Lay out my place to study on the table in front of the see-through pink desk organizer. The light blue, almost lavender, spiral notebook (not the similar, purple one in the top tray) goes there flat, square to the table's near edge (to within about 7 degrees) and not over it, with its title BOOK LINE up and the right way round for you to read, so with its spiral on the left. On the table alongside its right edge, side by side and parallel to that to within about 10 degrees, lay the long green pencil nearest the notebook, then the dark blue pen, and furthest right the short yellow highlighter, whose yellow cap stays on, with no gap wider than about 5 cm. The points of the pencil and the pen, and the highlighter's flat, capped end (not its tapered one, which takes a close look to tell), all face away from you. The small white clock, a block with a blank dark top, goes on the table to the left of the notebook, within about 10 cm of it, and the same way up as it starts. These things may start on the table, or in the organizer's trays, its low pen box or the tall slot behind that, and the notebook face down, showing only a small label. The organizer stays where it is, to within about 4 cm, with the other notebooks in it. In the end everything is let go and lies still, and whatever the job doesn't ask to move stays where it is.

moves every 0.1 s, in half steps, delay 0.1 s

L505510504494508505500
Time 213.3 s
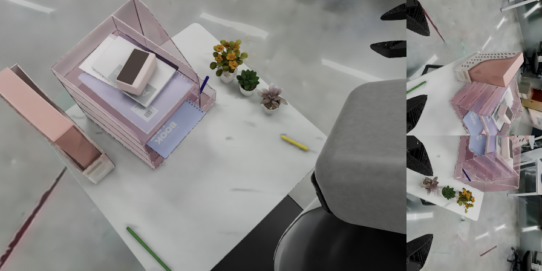C567 R601654382427558536544500590092e654666301 L437655233475559577595499532093e510665169

L507520508485516509500
L515542514475530516492
L520558520464542523492e522454449
L524568524460548525487e516438437
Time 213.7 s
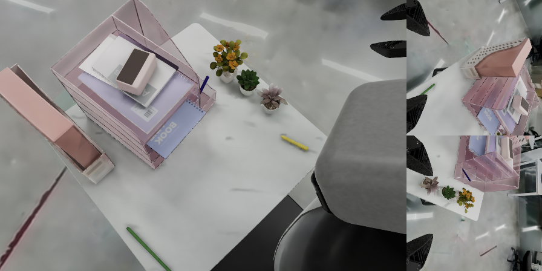C567 R601654382427558536544500590092e654666301 L438660236480566572598512516091e512662166

L527568518457550523490
L527570521460554519487
L526568522462556519491
L526570522465558516488
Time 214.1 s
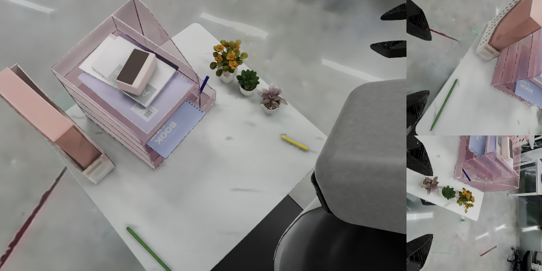C567 R601654382427558536544500590092e654666301 L442673240490582557592529474079e511651156

L527568524465560513491e433432476
L526568522467560510487e420430486
L527568521469562507490
L524568521472564504487
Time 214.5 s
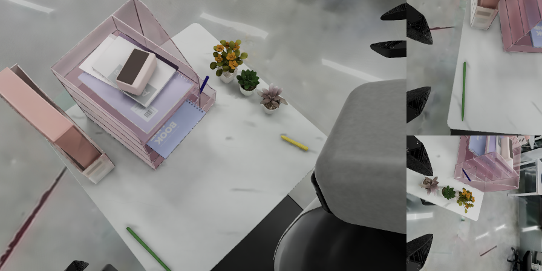C567 R601654382427558536544500590092e654666301 L447686245502593538569526433068e498639153

L522566520473564502491
L521562519476562499488
L521560519478562496491
L516552515482554494490
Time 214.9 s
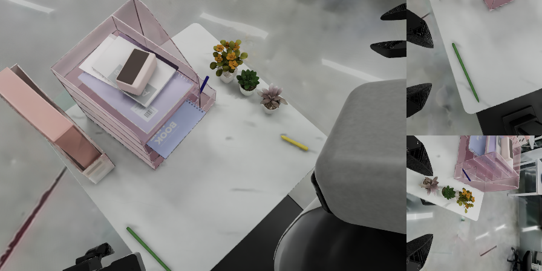C567 R601654382427558536544500590092e654666301 L452697249512597520536515408059e481629158

L511544511484546495493
L510538510486538495492
L510536510488536493494
L509536505489534491492
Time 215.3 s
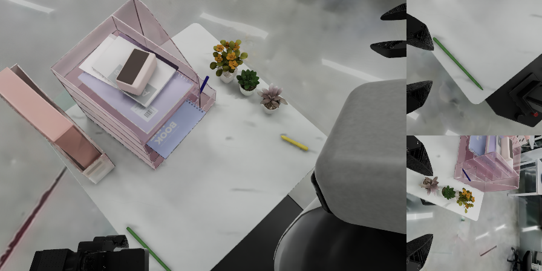C567 R601654382427558536544500590092e654666301 L455707254521598504500504400050e461614173

L509534502491534493494
L511536506490536490492
L513540510489540489493
L511546511488546486490
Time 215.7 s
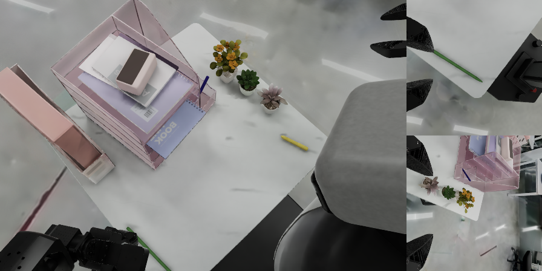C567 R601654382427558536544500590092e654666301 L458713256528596493475500403044e451605193

L515550514489550481492
L512550514489548481490
L511548516491546483493
L507536513493532489493
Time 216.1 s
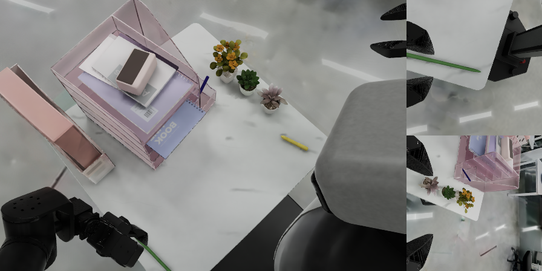C567 R601654382427558536544500590092e654666301 L460722258534591476444499417036e447606220

L507524511495520494495
L504510505498510496500
L502504504
hold
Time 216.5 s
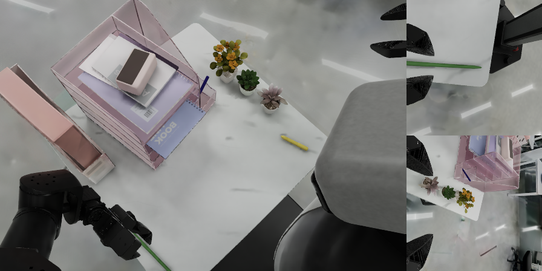C567 R601654382427558536544500590092e654666301 L461726260535588469433500425032e448612232

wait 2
L508522496500504500494
L515542491500506500494
L521560486498506499493
L521568483500504500495
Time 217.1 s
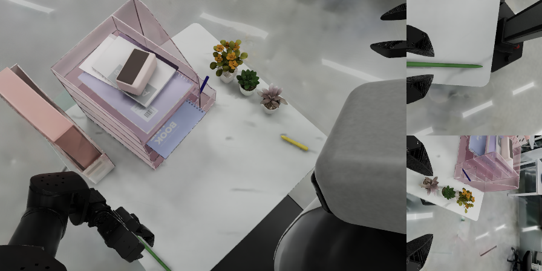C567 R601654382427558536544500590092e654666301 L463730259534588468432500427029e448614233

L515552487
L512530491
L504512501
L502506501
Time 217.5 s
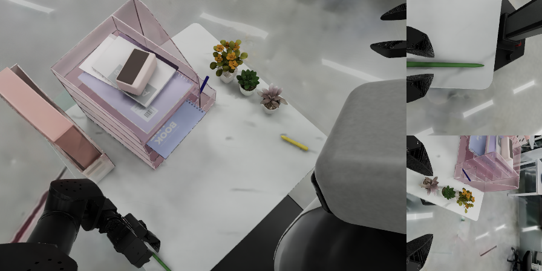C567 R601654382427558536544500590092e654666301 L466740256533588467430500428027e449621234

hold
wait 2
L499504502
L499506502
L500506500
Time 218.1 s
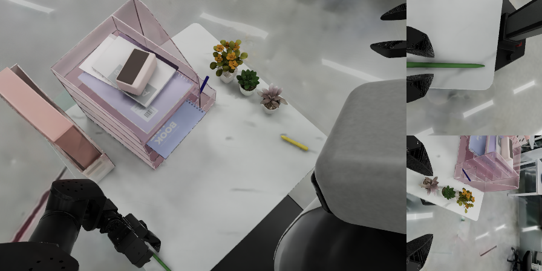C567 R601654382427558536544500590092e654666301 L466741256533588467430500428027e450621234

L500506500
hold
L500504500
L500504500
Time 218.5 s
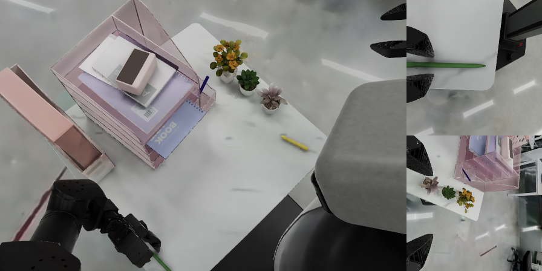C567 R601654382427558536544500590092e654666301 L466742256533588467430500428027e450622235

L500504500
L500500500
hold
L500498500
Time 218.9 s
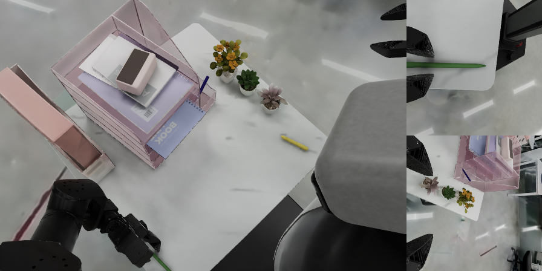C567 R601654382427558536544500590092e654666301 L466742256533588467430500428027e450622235

L500496500
hold
hold
L497502498500500500489
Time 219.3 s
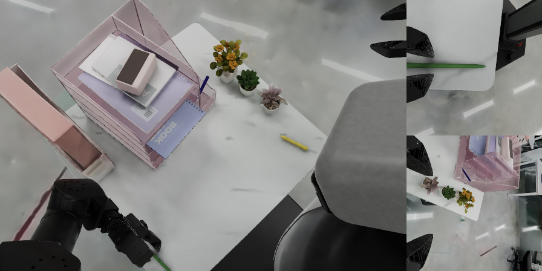C567 R601654382427558536544500590092e654666301 L466742257533588467430500429027e450622235

L494504498500500500489
L497504498500500500481
L500502497500500500485
L500502497500500500490
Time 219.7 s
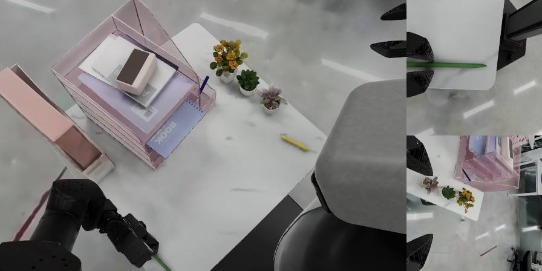C567 R601654382427558536544500590092e654666301 L465742257533589468430500428012e450622235

hold
hold
hold
L500478497
L500454497
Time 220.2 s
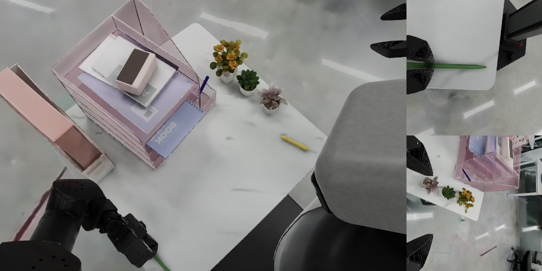C567 R601654382427558536544500590092e654666301 L465741256533588467430500428009e450621234

L499442502
L499444502
L498468499
L497490500
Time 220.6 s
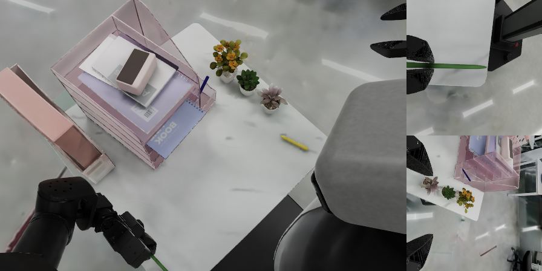C567 R601654382427558536544500590092e654666301 L465732257533589468430500428009e448615230

hold
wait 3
L508496509498488499500
L517494518498478499500
L526492535496458502500
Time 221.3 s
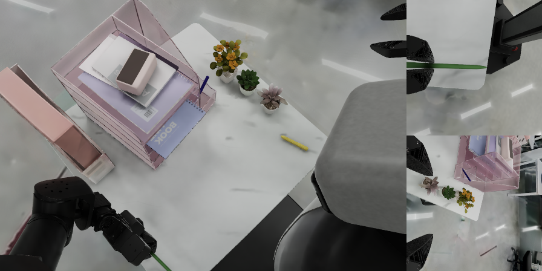C567 R601654382427558536544500590092e654666301 L466731258536588469435500424009e448614229

L539488551496440502500
L544486554495436504500
L548488555494434505500
L553488556492436504500
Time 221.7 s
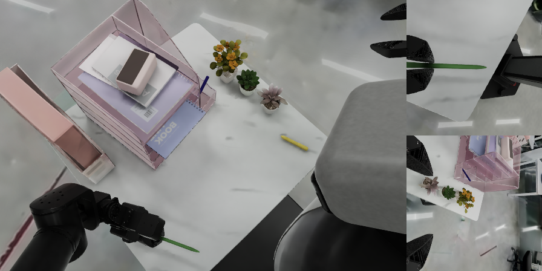C567 R601654382427558536544500590092e654666301 L473729269543589483472496404009e447612223

L554488557492436504500
L552490560494436505500
L555490560492436504500
L556492559492436504500
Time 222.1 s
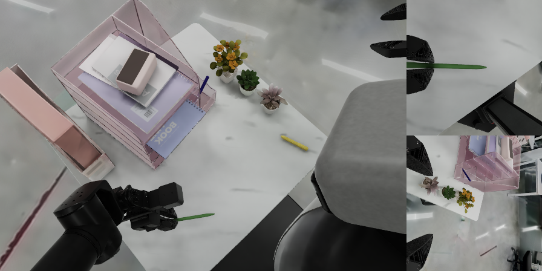C567 R601654382427558536544500590092e654666301 L483728281544590500522489403009e447610220

L557494560495438504500
L563496556493440502500
L561498558493438502500
L562498561496438502500
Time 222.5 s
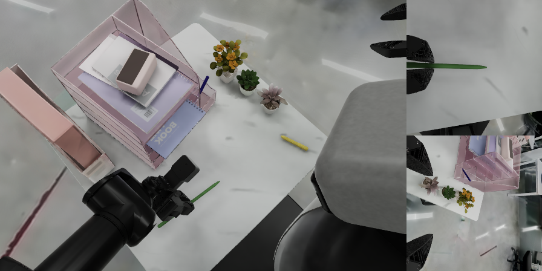C567 R601654382427558536544500590092e654666301 L493728293537591516566486426009e447612224

L562498561497438500500
L562498561498436499500
L559500561498436499500
L560504559500436497500
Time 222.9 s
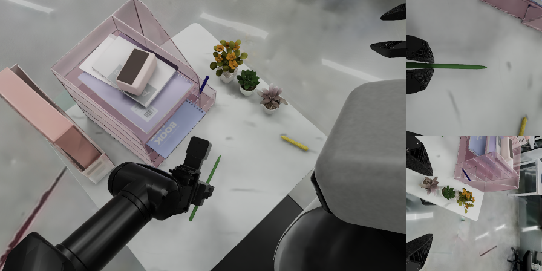C567 R601654382427558536544500590092e654666301 L504727305525592529593486466009e449622232

L563504559501436498500e526574528
L567506554502434497500
L572504554506436495500
L575506550508436496500
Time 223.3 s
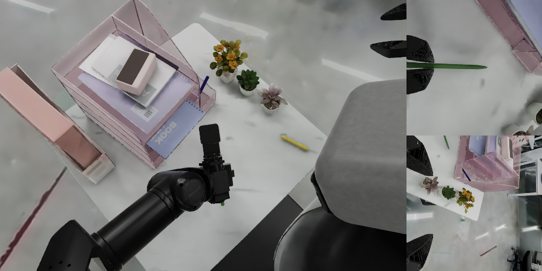C567 R601654382427558536544500590092e654666301 L513728318507592539598486514009e455636238

L578506550508436496500
L580510550510438497500
L574514552512438501500
L558542533507460501500
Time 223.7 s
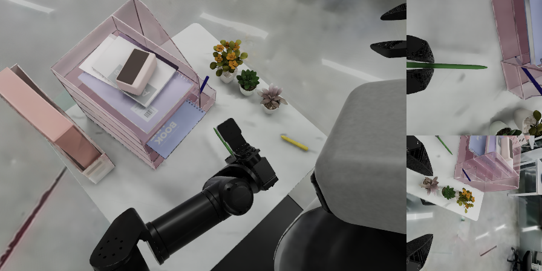C567 R601654382427558536544500590092e654666301 L525729330485588545581485556009e469654245

L540568513502482497500
L507564501500492500500
L502544497
L503518500500500500513
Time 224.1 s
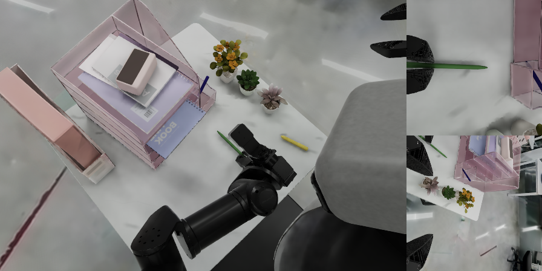C567 R601654382427558536544500590092e654666301 L531740333480587545573483567009e482664249

L503506500500500500513
L504500501500500500511
L503500500500500500506
hold
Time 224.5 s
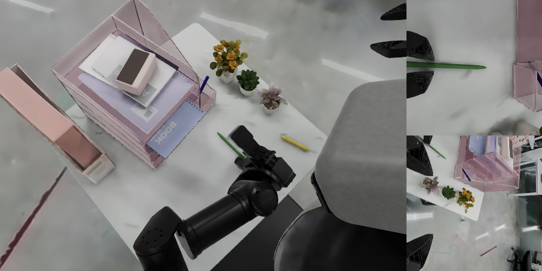C567 R601654382427558536544500590092e654666301 L531741333479587545573483567017e483664249

hold
hold
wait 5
L500478500
L500458500
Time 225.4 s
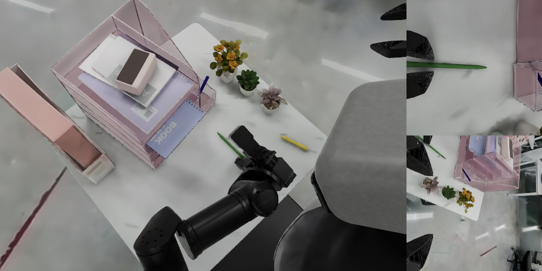C567 R601654382427558536544500590092e654666301 L531741332479587545573483567018e482664249

L487418510502506501505
L472390514503514502505
L445380528508528506514
L424390532507540511512
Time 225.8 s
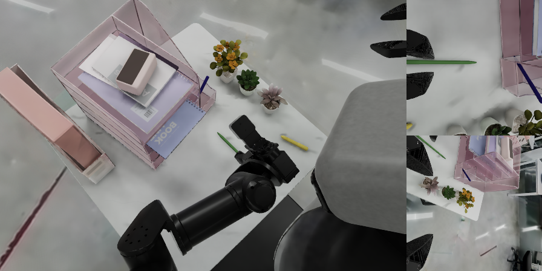C567 R601654382427558536544500590092e654666301 L530725333483587547578483560022e475656250

L406394536507542513518
L405392538509540512514
L403396536509538512518e431376472
L401396537509538512513e443376469
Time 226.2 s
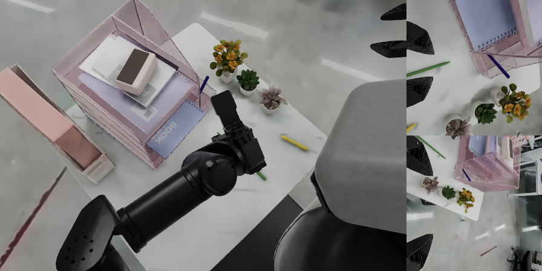C567 R601654382427558536544500590092e654666301 L515705339493584554594487532038e459636246

L395398538507536511518
L392402538508532509513
L388404540508530509518
L389408538508530509513
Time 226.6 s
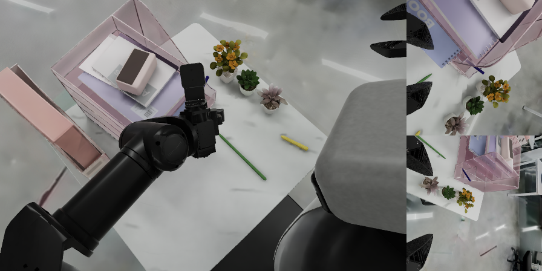C567 R601654382427558536544500590092e654666301 L500689344504582557599490508054e451617241

L386410543509526507517
L389416543508526506512
L387424544508524506517
L388428547508522506512
